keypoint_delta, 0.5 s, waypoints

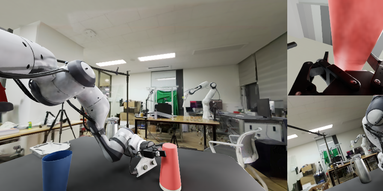R 120 195 458, 69 -24 -69, 71 0 71, 87. Camera 340, 0 -8 100, 100 -1 0

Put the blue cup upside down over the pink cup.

R471441507517478515509532513
